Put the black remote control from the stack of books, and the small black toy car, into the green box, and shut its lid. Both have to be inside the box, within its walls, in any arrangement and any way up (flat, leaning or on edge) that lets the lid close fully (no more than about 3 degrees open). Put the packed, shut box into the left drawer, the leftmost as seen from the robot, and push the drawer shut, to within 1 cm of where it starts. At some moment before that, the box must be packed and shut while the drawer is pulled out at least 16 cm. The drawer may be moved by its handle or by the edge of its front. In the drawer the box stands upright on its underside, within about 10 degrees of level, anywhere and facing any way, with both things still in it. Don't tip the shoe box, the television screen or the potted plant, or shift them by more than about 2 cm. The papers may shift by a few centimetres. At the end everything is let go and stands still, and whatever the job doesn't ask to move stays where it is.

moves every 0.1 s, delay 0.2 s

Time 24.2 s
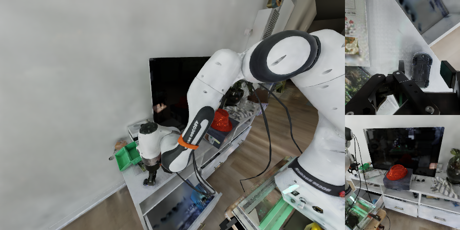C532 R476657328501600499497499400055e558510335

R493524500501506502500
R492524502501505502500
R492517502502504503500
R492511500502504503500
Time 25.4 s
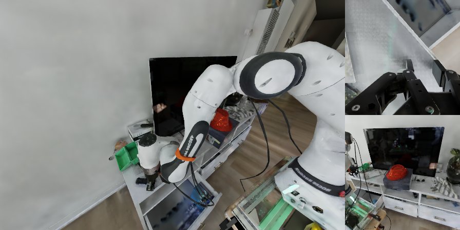C532 R475668327501600500491500400029e554519332

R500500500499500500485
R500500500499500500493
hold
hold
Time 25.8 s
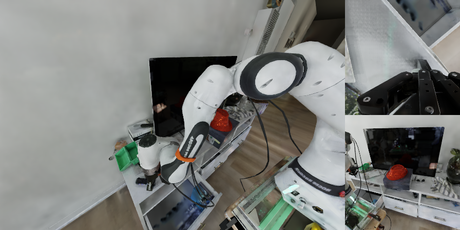C532 R475668326500600501490501400000e554519331

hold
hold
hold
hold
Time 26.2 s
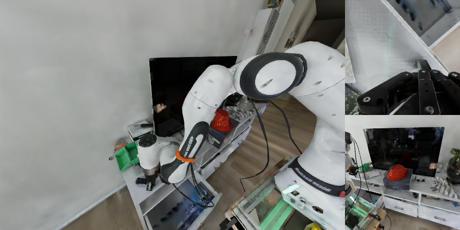C532 R475668326500600501490501401000e554518331

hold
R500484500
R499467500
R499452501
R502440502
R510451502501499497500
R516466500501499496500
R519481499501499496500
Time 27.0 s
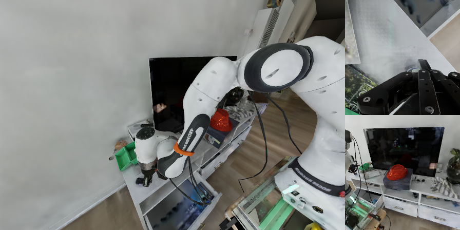C532 R470658327497600499489499401000e556514332

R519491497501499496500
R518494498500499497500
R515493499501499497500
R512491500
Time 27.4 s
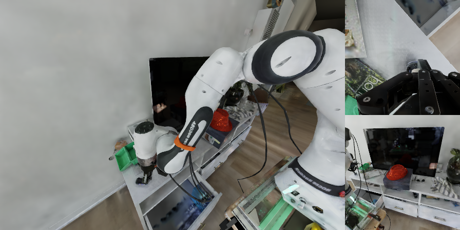C532 R471654327498600500489500401000e558509332

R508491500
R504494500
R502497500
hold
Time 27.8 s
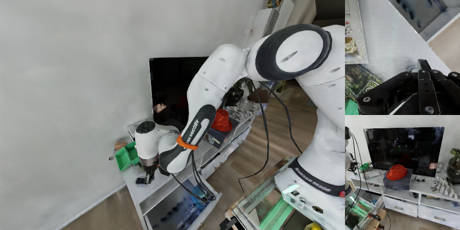C532 R474652327500600500490500401000e559507332

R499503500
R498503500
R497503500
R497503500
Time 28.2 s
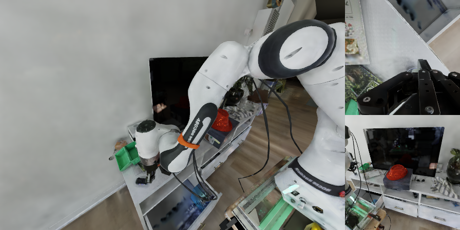C532 R475651327501600501490501401000e559506332

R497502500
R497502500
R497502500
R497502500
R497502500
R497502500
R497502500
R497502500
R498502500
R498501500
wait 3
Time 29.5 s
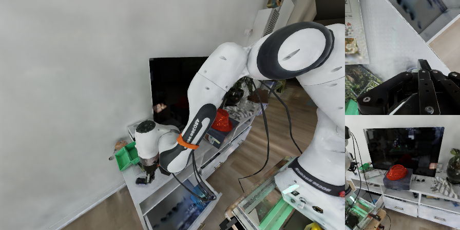C532 R475652327501600501490501401000e559507332

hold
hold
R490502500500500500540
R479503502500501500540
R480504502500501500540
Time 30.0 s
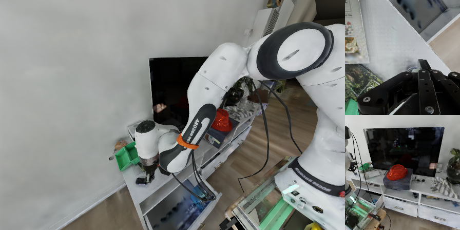C532 R474652327500600501490501401002e559507332

R477505502499501500540
R477506502499500499534
R477506502499500499526
R482505502500500499517
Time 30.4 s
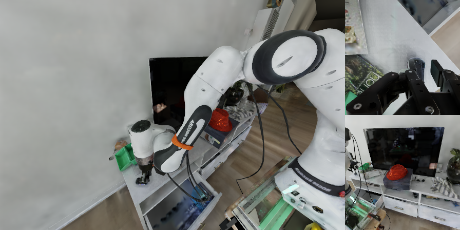C532 R469652328500600500488500401033e557510332

R484505501500500499509
R487505501
R487504501
R488503501
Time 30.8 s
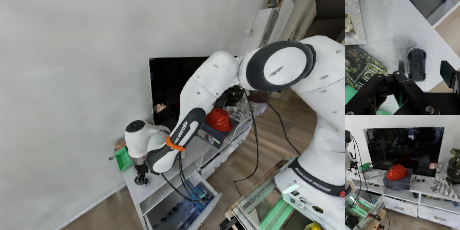C532 R464653328500600500488500401055e556515332

R488503501
R488502501
R489502501
R492502501
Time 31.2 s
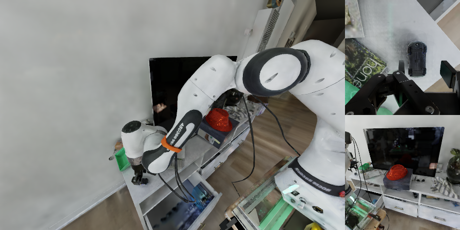C532 R461654329500600500487500401055e554517331

R495502501
R497501500
hold
hold
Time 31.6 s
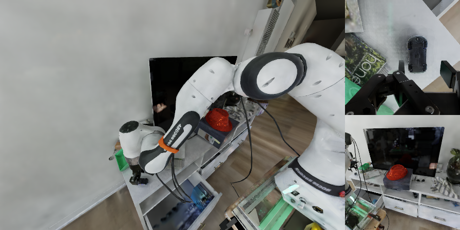C532 R458654329500600500487500401055e554519331

hold
hold
hold
hold
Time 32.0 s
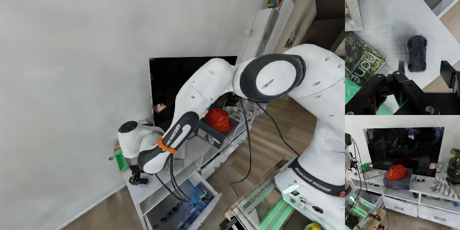C532 R458654329501600500488500401055e553520331

hold
R501510501
R502520502500499500500
R502525502
R500527503
R497524503
R494522503501499503500
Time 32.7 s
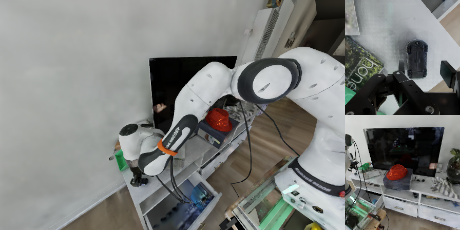C532 R460659328503600499489500401055e553523331

R493520503501499503500
R493520503501500503500
R493515503502500503500
R493509503502500504500
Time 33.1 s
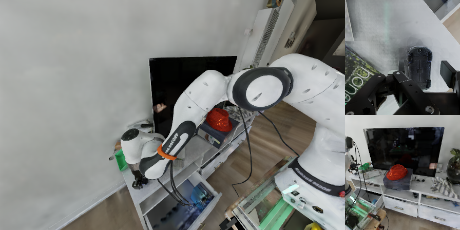C532 R460665328503600499489499401055e552528331

R493504503502499504500
R493501503502500503500
R494500503502500503460
R495500504502500503460
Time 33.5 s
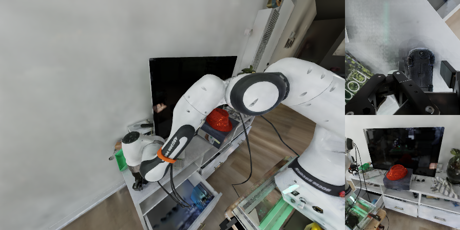C532 R460668328503600499489499401055e551530331

R496501503501500502460
R498501502501500501460
R499501501501500501467
R500501501501500501469
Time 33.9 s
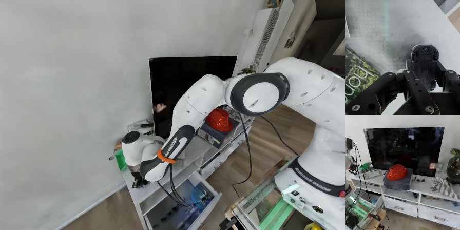C532 R459668329501600499489500401033e551530330

R501501500500500500469
R502501500500501500469
R502501500
R502501500
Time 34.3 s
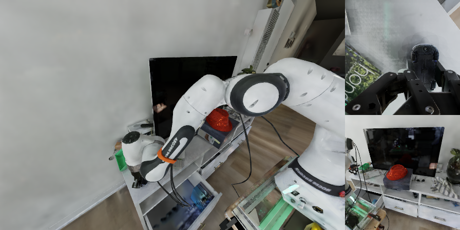C532 R458668329500600500490500401032e551530330

R502501500
R502501500
R501485500
R501469501
R501453501
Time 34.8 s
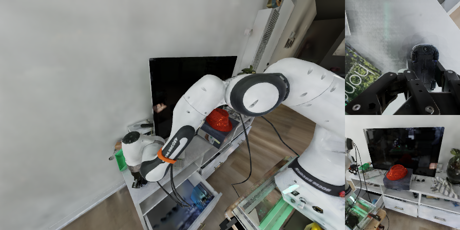C532 R458668329500600500489500401032e551530330

R502439501
R506447500
R511461499499500497490
R514476497499500496490
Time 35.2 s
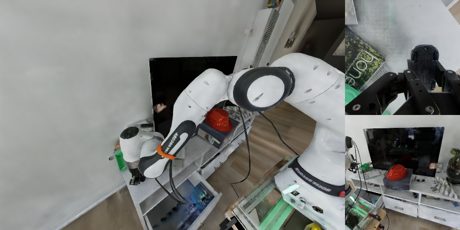C532 R455660330497600501489501401032e552526330

R515486496498500496490
R513490496498500496490
R511489497498500497490
R508488498
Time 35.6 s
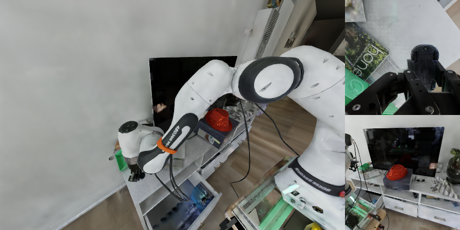C532 R456655330498600502489501401032e553521330

R505489498
R503493498
R502497498
hold
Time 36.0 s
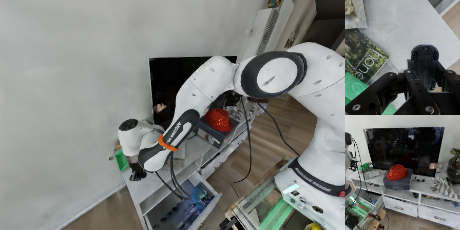C532 R458652330500600500489500401032e554519331

R500503500
R498503501
R497502501
R497502501
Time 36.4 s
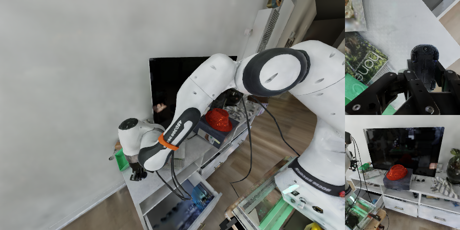C532 R459651329501600500488500401032e554517331

R497502501
R497502501
R497502501
R497502501
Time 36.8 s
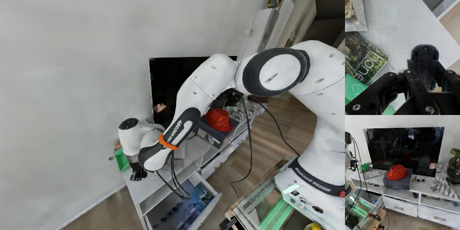C532 R459651329501600500489500401032e554517331

R497502500
R497502500
R497502500
R497502500
R497502500
R497502500
R497502500
R498501500
hold
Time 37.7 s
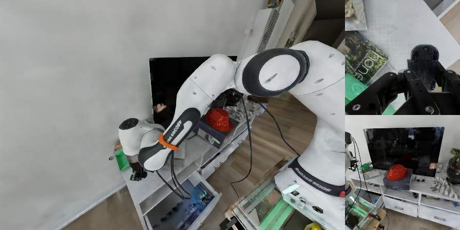C532 R459652330500600500489500401032e554518331

hold
hold
R498494503501492500490
R496489507503485500490
R494484510504479501490
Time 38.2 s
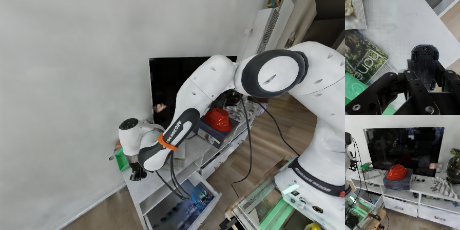C532 R458652330500600500490500400032e554518331

R494481513505476500490
R496480514505475500490
R497478515505474500490
R499478517505474499490
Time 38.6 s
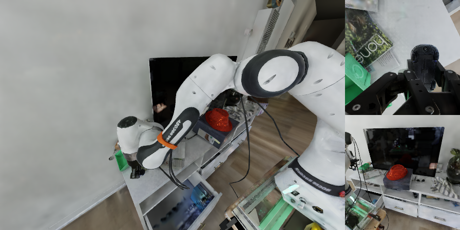C532 R455649332498600502510502401032e554518332

R500478518505474499490
R500480518506474499490
R499481518506474499490
R499483517506474498490
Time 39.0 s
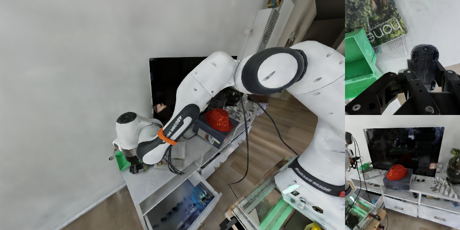C532 R452645336494600505535507407032e555517333

R499484516507474497490
R500485516507474496490
R499487515508474496490
R498488515508474496490
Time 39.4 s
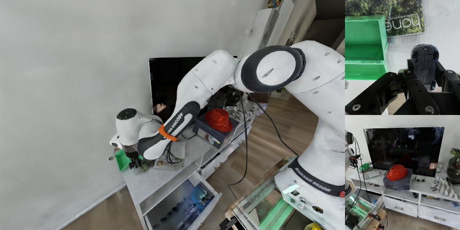C532 R449642341492599508559511420032e556517335

R498490515508474496490
R497491515507474496490
R496493516507474497490
R495494517507475497490
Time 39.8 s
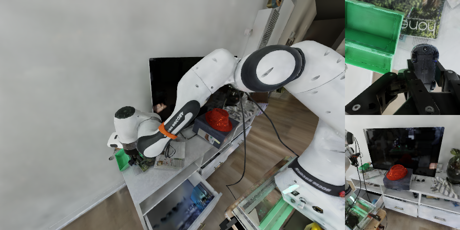C532 R448640344492599513578515439032e556517335

R494496517507475497490
R493497517507475497490
R492498516507474497490
R491499516507474497490
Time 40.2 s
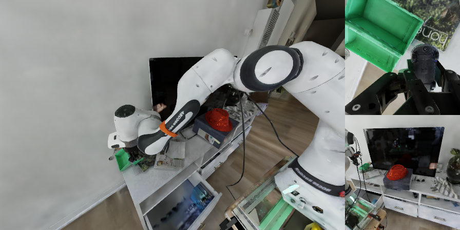C532 R446638349490598517591516463032e556517337

R490499517507474498490
R489499517507475498490
R489499517506475499490
R488499516506474499490
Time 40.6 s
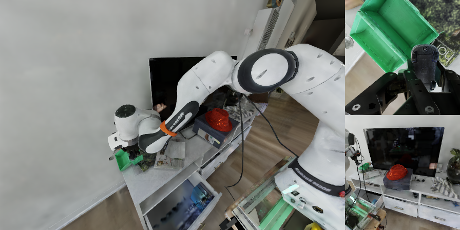C532 R444638353488597521598515489032e556519338

R487500516506474499490
R487500516506474500490
R486500516505474500490
R489499511504482500490
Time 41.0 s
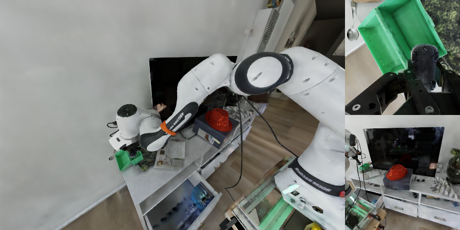C532 R441639358484596524598512516032e556521340

R489499510503483500490
R489498509503484501490
R489498508503484501490
R492499507502488501490
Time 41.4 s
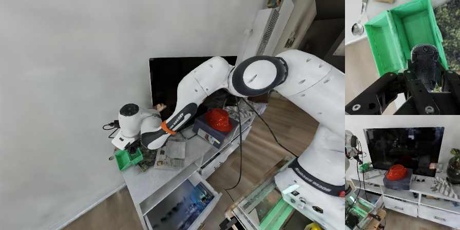C532 R439639362481595524593509536032e557524342

R492499507502489501490
R492499507503488501490
R491498507503486501490
R491498507503487501490
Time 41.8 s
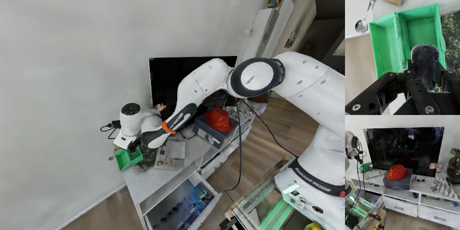C532 R438639364479595524588507548032e557525343

R493498505502491501490
R494498503501495502490
R495498501500497502490
R495498500
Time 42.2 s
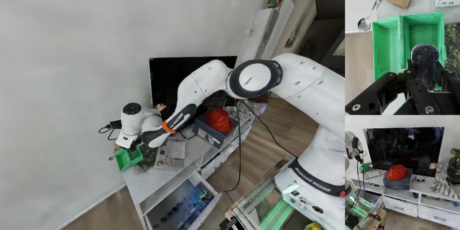C532 R437639366477594524582505557032e557526344

R496497500
R496497500
R497498500
R498499500
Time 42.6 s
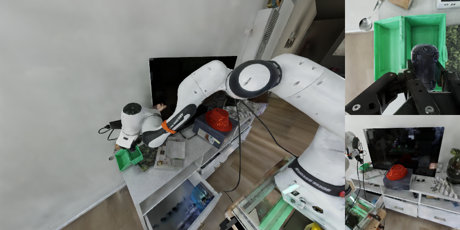C532 R436639366476594524581506558032e557527344

hold
hold
hold
hold
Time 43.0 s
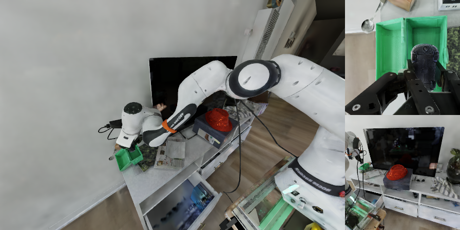C532 R435639366475594524581507559032e558527345

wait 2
R498511506500502500490
R496522511500504500490
R497530513500504500490
R497534512501503500490
R497526508
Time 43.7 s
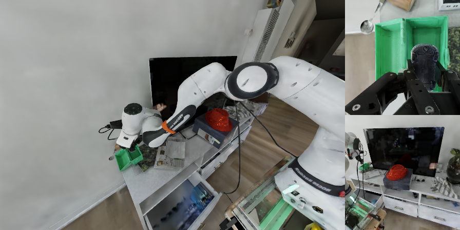C532 R435641367475594523581507558032e557529345

R496521505
R496515504
R497513504
R497508504
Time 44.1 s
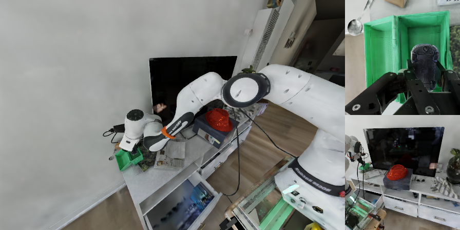C532 R436650370476594523583507556032e556537345

R497508503
R497507503
R498508503
R498509503
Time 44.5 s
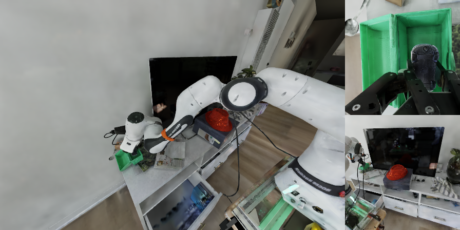C532 R436653370476594523583508556032e556540345

R499509503
R498507503
R498504502
R497502502
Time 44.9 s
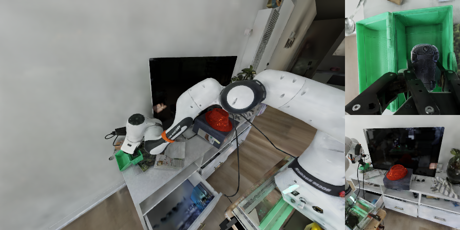C532 R436656371476594523583508555032e556542345

R497500501
R497499501
R498499501
R498499501
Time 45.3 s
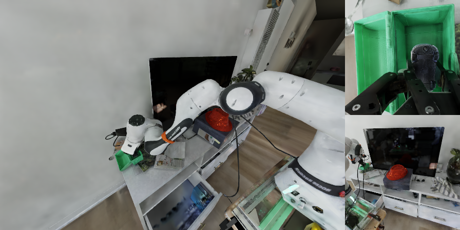C532 R436657371476594523583508555032e556543344

hold
hold
hold
hold
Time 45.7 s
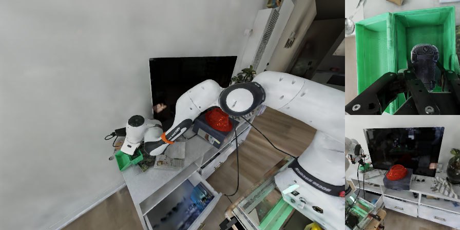C532 R436657371475594525582507556032e555543344

hold
hold
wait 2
R501500500499501500514
R501500500499501500509
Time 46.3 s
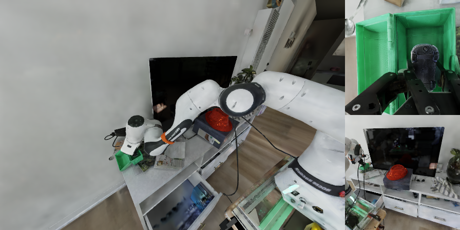C532 R435657371475594525582506556032e555543343

R501500500499500500509
hold
hold
hold
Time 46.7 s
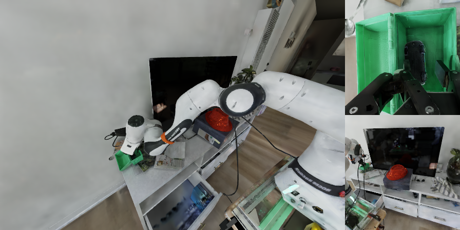C532 R435657371475594525583507556041e555543343

hold
hold
hold
hold
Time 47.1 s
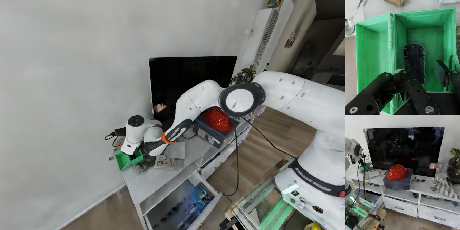C532 R435657371475594525583507556041e555543344

hold
R502482498502502500500
R503464497504503501500
R506448500506505501500
R510437503509507501500
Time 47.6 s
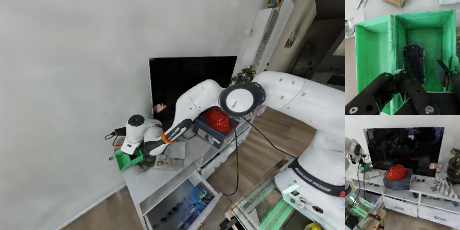C532 R435656372475594525582507556041e555542344

R515442516515511502500
R520452528519515503500
R524465538522517503500
R525472543523518504500
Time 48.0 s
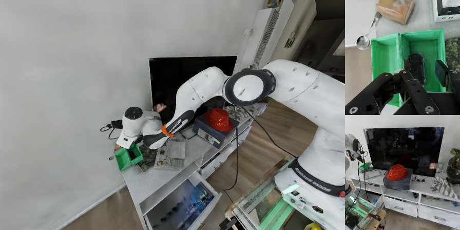C532 R433641373472590532585507553041e555531342

R521480534518515503500
R517479536518515504500
R515477540520516505500
R512479533517513504500
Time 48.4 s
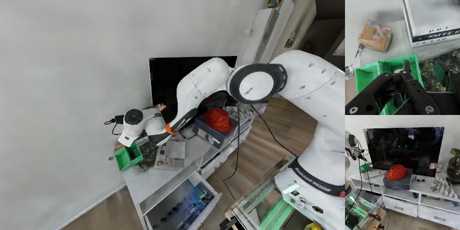C532 R437635384475582552591502542041e555525338

R507480536515511504500
R503481538513510505500
R500481541513509505500
R498485539511508505500
